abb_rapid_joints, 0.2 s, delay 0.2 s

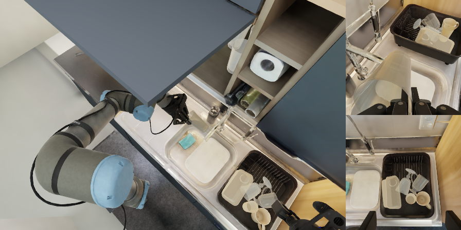R joints -73 -55 -112 -78 84 15, 375 -315 612, 46 2 -89, 0 -100 -1, 88. L joints -60 -89 -126 -65 47 99, 490 180 363, 23 -67 -70, -92 -40 7, 7. Camera 133 -41 1290, 32 30 -90, 68 -73 0
T_ROB_R: MoveAbsJ [-73.1,-54.7,-111.9,-77.8,84.2,15.3], vmax, fine, tool0;
T_ROB_R: g_MoveTo 87.6;
T_ROB_L: MoveAbsJ [-59.5,-89.4,-125.5,-64.5,47.1,98.6], vmax, fine, tool0;
T_ROB_L: g_MoveTo 7.2;

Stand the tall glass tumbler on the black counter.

T_ROB_L: MoveAbsJ [-54.8,-98.4,-116.6,-61.5,56.1,99.2], vmax, fine, tool0;
T_ROB_L: g_MoveTo 0.0;
